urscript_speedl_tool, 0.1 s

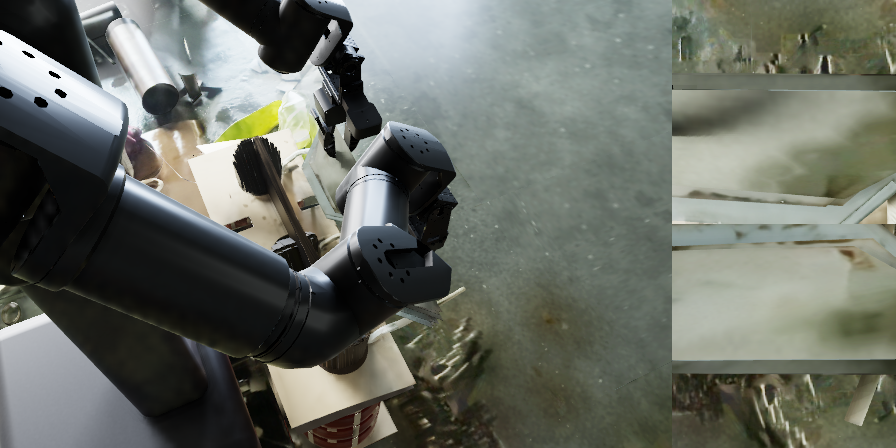R 121 886 483, 0 100 -2, 93 1 37, 27. L 9 891 760, 0 100 -2, -93 0 -38, 25. Camera 974, 0 84 55, 100 0 0

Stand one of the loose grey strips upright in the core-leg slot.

speedl(in_tool([0.001, -0.045, -0.051, -0.04, 0.01, 0.04]), a=5) # right
rq_move(241) # right
speedl(in_tool([0.002, 0.044, -0.050, 0.05, 0.00, -0.01]), a=5) # left
rq_move(243) # left
